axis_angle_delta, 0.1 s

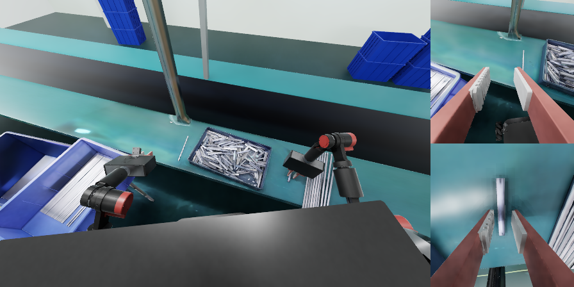R 378 -434 24, -1 0 -100, -57 -82 0, 22. L 469 263 191, 78 -9 -61, -10 -99 1, 30. Base. Head -6 54. Camera 106 -7 743, 58 -5 -81, -9 -100 0

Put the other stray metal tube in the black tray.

right position: 0.1 0.0 -0.2; rotation: 0.56 -0.78 0.28 0.2; gripper: 2.2
left position: 0.0 0.0 0.0; gripper: 3.0
base: 0.0 0.0 0.0
head: 0.0 -0.1
